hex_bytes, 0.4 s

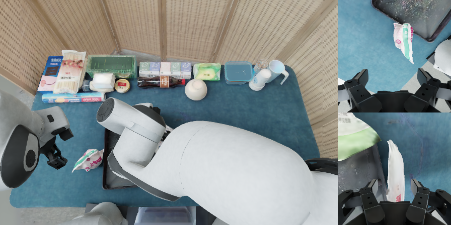R -18 725 157, 44 90 -5, 89 -44 -10, 60. L -356 594 98, -13 99 -7, 57 1 -82, 85. Camera 848, 0 93 36, 100 0 0

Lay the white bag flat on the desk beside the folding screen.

7FA8017FA8008008004B4800800800800800800005
